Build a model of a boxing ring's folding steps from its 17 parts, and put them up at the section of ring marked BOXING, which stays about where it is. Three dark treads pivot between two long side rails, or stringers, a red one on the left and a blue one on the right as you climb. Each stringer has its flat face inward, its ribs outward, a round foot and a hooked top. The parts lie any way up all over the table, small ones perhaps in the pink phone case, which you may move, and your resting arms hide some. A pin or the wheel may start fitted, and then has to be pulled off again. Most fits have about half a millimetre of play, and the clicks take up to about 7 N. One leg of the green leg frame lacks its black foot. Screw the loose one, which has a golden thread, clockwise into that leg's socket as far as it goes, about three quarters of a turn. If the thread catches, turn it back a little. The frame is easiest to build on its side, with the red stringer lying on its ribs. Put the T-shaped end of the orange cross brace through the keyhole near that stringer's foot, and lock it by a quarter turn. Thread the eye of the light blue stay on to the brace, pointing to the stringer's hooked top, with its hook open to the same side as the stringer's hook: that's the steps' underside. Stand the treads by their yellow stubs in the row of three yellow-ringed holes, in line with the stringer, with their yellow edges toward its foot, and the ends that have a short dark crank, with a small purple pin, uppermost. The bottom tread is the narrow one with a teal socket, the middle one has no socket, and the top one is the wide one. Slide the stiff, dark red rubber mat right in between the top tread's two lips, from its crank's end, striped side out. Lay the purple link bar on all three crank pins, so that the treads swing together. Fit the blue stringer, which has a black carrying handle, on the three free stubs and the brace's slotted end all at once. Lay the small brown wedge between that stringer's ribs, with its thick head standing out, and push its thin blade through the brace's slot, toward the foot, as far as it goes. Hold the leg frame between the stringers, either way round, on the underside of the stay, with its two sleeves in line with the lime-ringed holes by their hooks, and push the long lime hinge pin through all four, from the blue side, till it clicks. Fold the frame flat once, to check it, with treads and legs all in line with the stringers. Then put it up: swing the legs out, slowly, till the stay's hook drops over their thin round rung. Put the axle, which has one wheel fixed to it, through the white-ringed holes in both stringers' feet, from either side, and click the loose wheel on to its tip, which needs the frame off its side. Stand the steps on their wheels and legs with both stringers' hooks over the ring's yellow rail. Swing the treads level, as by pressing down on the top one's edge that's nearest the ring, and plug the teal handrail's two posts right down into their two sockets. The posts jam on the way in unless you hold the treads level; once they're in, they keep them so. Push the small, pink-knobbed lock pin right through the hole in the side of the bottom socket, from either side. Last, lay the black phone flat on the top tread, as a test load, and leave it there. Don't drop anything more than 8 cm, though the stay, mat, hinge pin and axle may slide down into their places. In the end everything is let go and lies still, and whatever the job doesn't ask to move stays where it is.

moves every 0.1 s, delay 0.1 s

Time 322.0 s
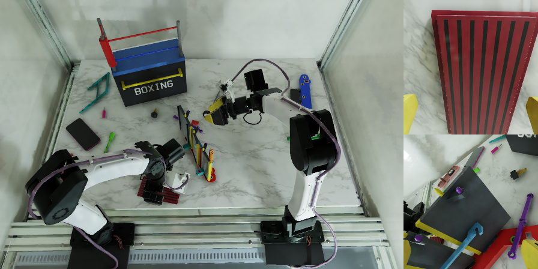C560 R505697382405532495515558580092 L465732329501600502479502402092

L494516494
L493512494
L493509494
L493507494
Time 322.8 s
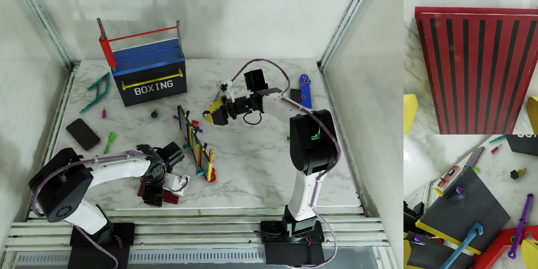C560 R505697382405532495515558580092 L465736328501600501479501402092

L497503497
L497503497
L497503497
L497503497
L497503497
L497503497
L497503497
L497503497
L497503497
L497503497499500501460
L497503498499500501460
L497502499500500501460
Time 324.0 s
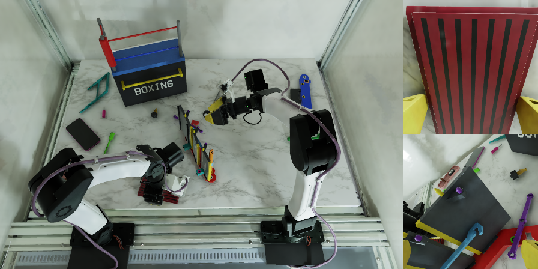C560 R505697382405532495515558580092 L464736327501600500479501402075

L497502499500500501460
L497502499500500501460
L497502499
L497502499
L498502499
L498502499
L497502499
L498502499
L497502499
L498502499
L497502499
L497502499
L498502499
L497502499
L497502499
L498491499
L497480499
L497461499
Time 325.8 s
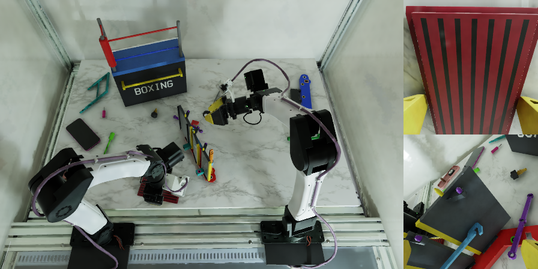C560 R505697383405532495515558580092 L464736327500600500479500402075

L498443499
L499450500
L495468497
L490487492497500504490
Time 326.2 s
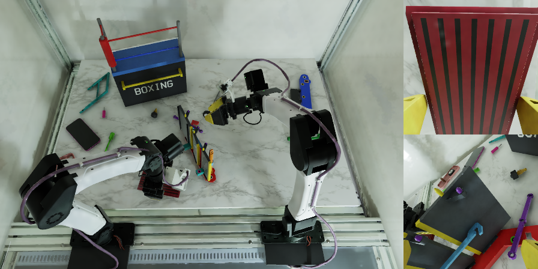C560 R505697383405532495515558580092 L466724329503600503479503402075

L491492493497500504490
L495491496
L497491498
L499492499
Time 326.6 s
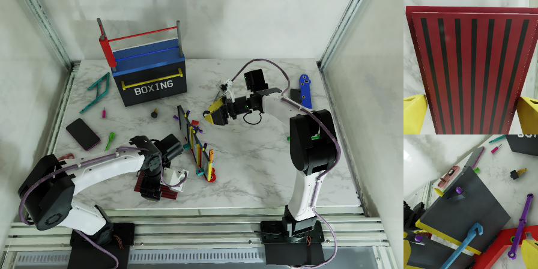C560 R505697383405532495515558580092 L464723327500600500479500402075

L500493501
L500495500
L500497501
L501498501
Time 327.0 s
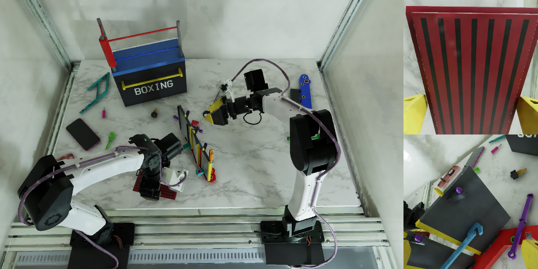C560 R505697383405532495515558580092 L464722327499600499479499402075

hold
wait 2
L506486513502496488490
L511473526503493478490
L517461536504491468490
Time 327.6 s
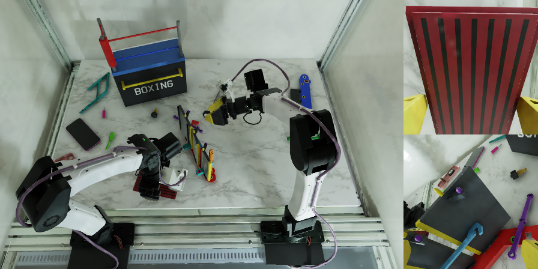C560 R505697383405532495515558580092 L464720328503600500481500402075

L522457541505492463490
L527458539505495461490
L530457539506496460490
L533453541508496458490
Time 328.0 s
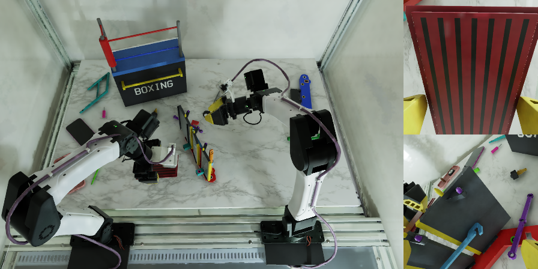C560 R505697383405532495515558580092 L465708339532594506499507400075

L534448544510495457490
L534445546511495456490
L533441548512494455490
L531439548512493456490
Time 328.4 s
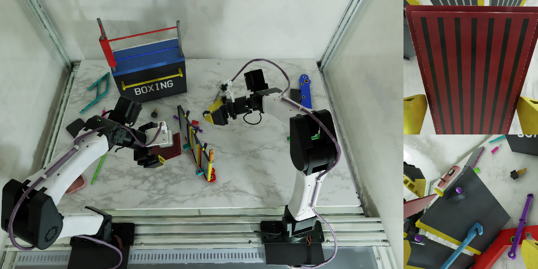C560 R505697383405532495515558580092 L471697350561577515513509401075

L529439546512493457490
L525444541511494460490
L521450537510494462490
L518455534509495465490
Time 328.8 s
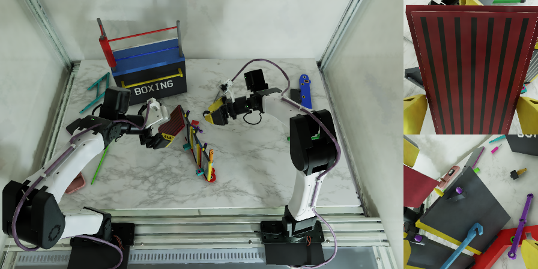C560 R505697383405532495515558580092 L477682363582550529528509404075

L515456533509495467490
L513457532509495470490
L511460531509495472490
L509468529509495473490
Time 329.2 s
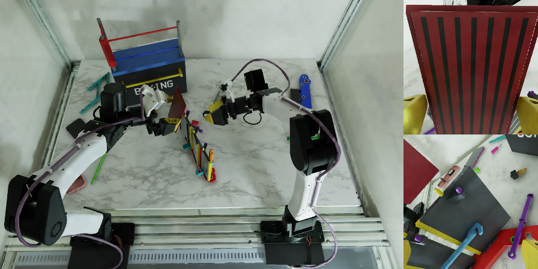C560 R505697383405532495515558580092 L482672371590525537538503407075

L508475526510495475490
L505493517509497481490
L502504511509498487490
L500503505509498492490
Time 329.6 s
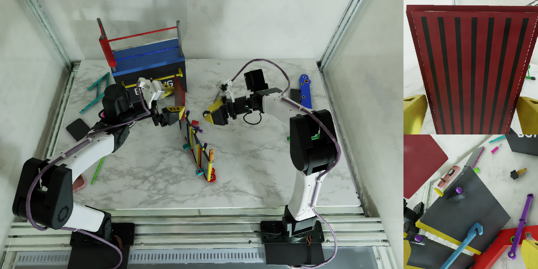C560 R505697383405532495515558580092 L484670378591507542542496409075

L499498503509498494490
L499494502509498496490
L499496502508499497490
L499499502507499498490
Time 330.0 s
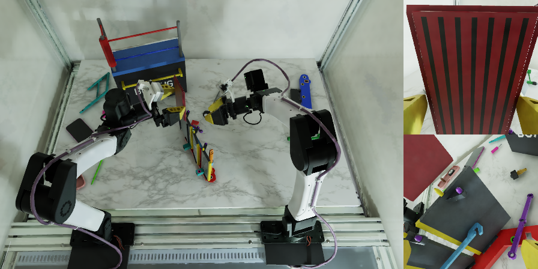C560 R505697383405532495515558580092 L484670379591503542542496409075

L499500502506499498490
L499500502506499498490
L499497501505499498490
L499493501506499498490
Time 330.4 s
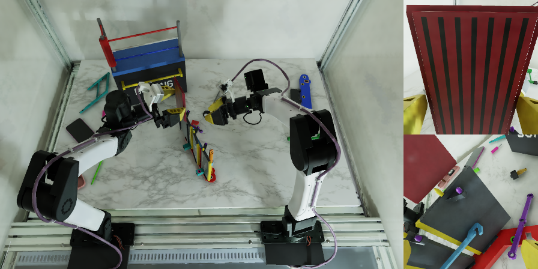C560 R505697383405532495515558580092 L484672379591502542542497409075

L499491501505499498490
L499494501504499499490
L499498501
hold
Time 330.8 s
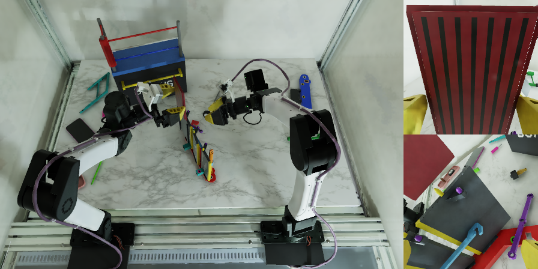C560 R505697383405532495515558580092 L484669379591498542542501409075

L500502501
L500502501
hold
hold
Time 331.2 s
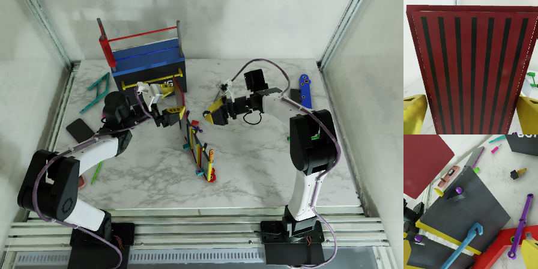C560 R505697383405532495515558580092 L484669379590498543543501410075

hold
L500505500
L500508500
L500507500
L500506500
L500504499
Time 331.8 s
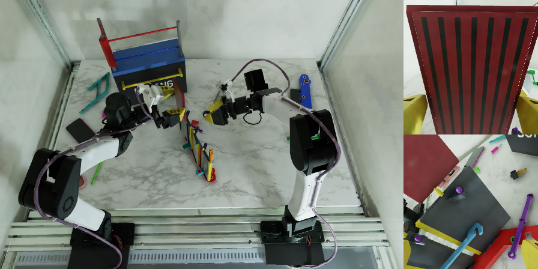C560 R505697383405532495515558580092 L484672379590499543543500410075

L500502499
hold
L500497500
L500496500
